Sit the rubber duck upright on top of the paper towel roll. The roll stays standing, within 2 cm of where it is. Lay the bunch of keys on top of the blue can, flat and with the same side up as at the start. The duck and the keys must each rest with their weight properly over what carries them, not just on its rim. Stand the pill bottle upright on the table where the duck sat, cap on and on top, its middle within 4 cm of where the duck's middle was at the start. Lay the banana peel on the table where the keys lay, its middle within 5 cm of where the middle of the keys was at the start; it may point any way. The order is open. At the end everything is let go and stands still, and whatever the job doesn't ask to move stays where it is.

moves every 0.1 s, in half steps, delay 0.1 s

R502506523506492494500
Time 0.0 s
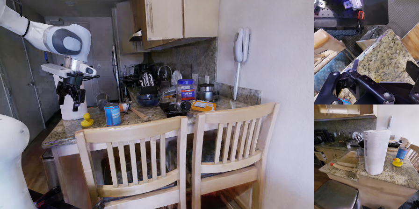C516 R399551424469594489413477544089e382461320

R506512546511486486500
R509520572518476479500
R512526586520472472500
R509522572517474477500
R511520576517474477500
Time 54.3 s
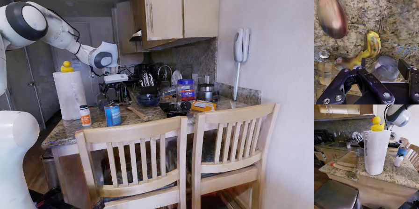C516 R420559516482594529416500445065e392472388

R505528537504498505500
R503528535504498505500
R507528530504498505500
R507524526504498505500
R508522521504498505500
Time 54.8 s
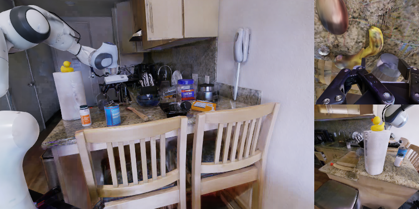C516 R419560520481594529416501445065e392474390

R509522520504498505500
R508520517504498505500
R510520514
R508514510
R503506507
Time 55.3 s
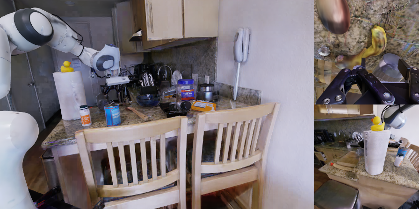C516 R421562522479593531417500445065e393475392

R497500505
R494496501
R497496498
R499498497
R500498496
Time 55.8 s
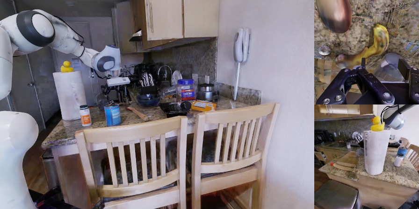C516 R421563523479593531417500444065e393476393

R500498496
R500498496
R500498496
R500498496
R500500496
R500500496
R500500496
R500500496
R500500496
R500500496
R500500496
R500500496
R498500496
R498500496
R498500496
R498504496
R498510496
R498516499
R497520501
R498520503
R497522505
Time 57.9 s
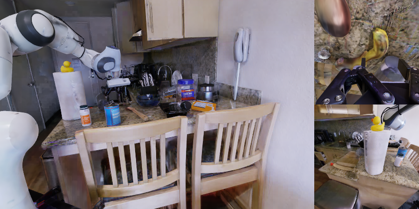C516 R421565521479593530416499445065e393476393

R496524507
R495520508
R495522508
R495524511503494499500
R495526511503494499500
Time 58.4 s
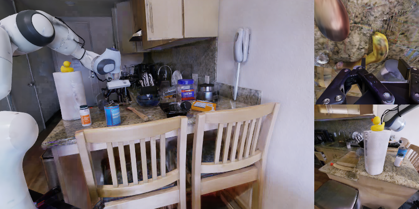C516 R421567520479593530416499446065e393476393

R497528512
R499530513
R499532513
R499532516
R499532516
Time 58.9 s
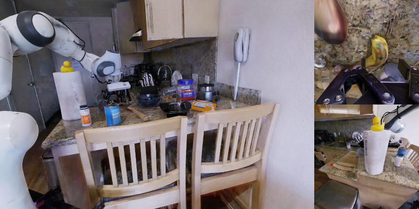C516 R421571520479593530417499445065e393477393

R499532516
R502532515
R502528515
R502528515
R502528515
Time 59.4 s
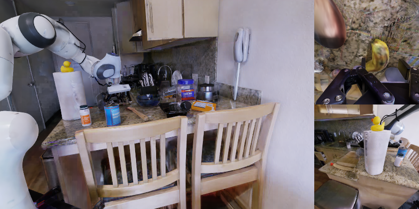C516 R421574520479593530417499445065e393477394

R502530515
R503532514
R503532514
R503532514
R503532514502494501500
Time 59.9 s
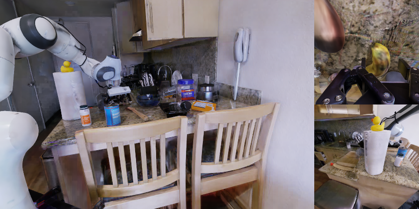C516 R421578520480593530417499445065e393478395

R502528515502494501500
R504522517
R504516517
R503512518
R503510518
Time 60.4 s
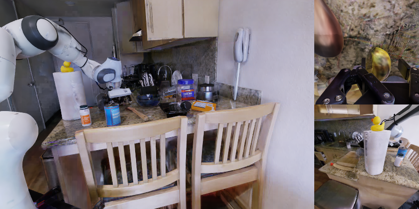C516 R421580519479593529417499444065e393479396

R504510517
R504506517
R503504514
R501500510
R500498504
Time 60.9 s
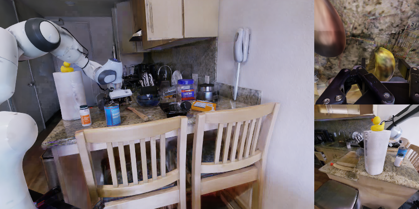C516 R422582521478593530418500443065e394480397

hold
R499498497
R499498494
R499500494
R499500494
R499500494
R499500494
R499500494
R499500494
R499500494
R499500494
R499500494
R498500496
R498500496
R498498496
R498498496
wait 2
R499498497500500500460
R499498497500500500460
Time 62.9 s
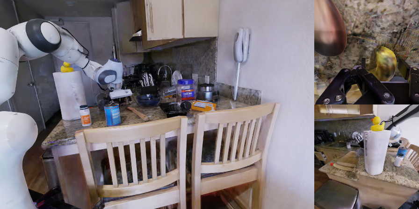C516 R421582522478593530418500443062e394481398

R499498497500500500460
R499496497500500500460
R499496497500500500460
R499500497500500500464
R500500500500500500464
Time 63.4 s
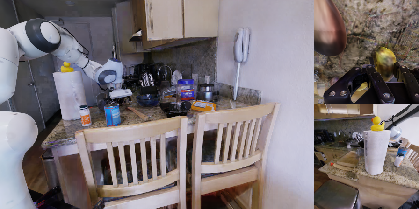C516 R421582521478593530418499443037e394481398

R500500500500500500464
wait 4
R502480497
R504460493
R516438479500494500490
R527422465499488497490
R542440446499474497490
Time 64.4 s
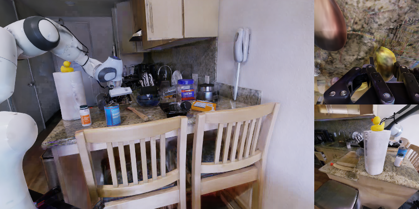C516 R421577521477592530419499442036e395479396

R551466431499460497490
R558492423499452497490
R560506422499448497490
R557508425500448496490
R554506427500446496490
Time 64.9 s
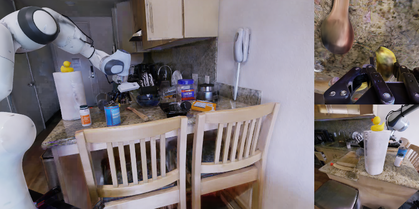C516 R431571508470592524435499424036e399475390

R552500426502446497490
R552496426501444498490
R554494423501446498490
R557492425501446498490
R541494450502460497490
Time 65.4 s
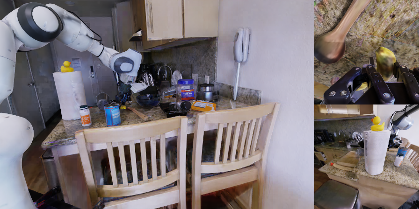C516 R441571493464592513464499407036e405474387

R540498457502462497490
R538504460500462496490
R532506468500468496490
R526520481499478497490
R519530493499486497490
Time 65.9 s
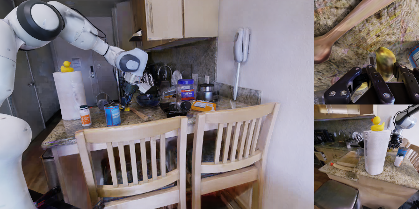C516 R448571483462592505485499401036e407473386

R514538500499490497490
R512542503499492497490
R516542505500494496490
R518532509500496496490
R517530514502496494490
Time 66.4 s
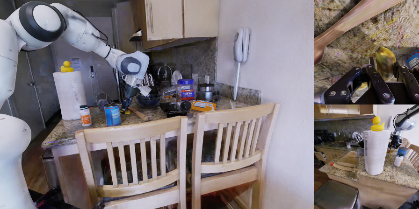C516 R448576480460592502490498401036e408474386

R518530516503498495490
R518532516503498495490
R518536516503498495490
R520532517503498495490
R519526519503498495490
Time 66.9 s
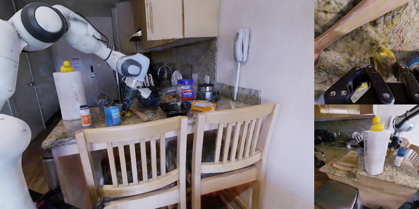C516 R448578479460592502491498400036e409474387

R518520521504500493490
R518516521504500493490
R516516520503500495490
R515516517503500495490
R514514516
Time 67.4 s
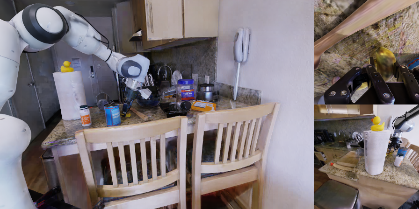C516 R448580480461592502491499400036e409475388

R511510512
R509504508
R507500507
R506500506
R502500504
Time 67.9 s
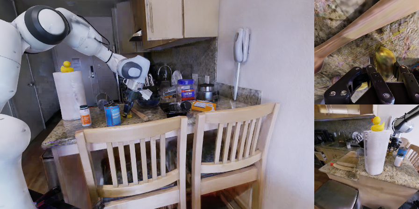C516 R450581482462593503491500400036e409476388

hold
hold
hold
hold
hold
R499498497500500500523
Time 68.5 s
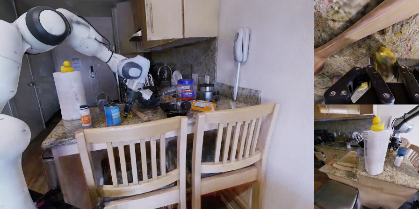C516 R450581482463593503491500400036e410476389

R499496497500500500523
R499496497500500500523
R499496497500500500515
R499496497500500500507
R499496497
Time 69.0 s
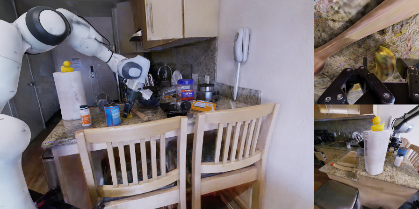C516 R450581482463593503491500400058e410476389

R499496497
R499496497
R499496497
R499496497
R497496498
R497498498
R497498498
R497498498
R497498498
R497500498
R498500496
R498500496
R498500496
R498500496
R498500496
R497500498
R497500498
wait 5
R500470500
R500440500
R502398501
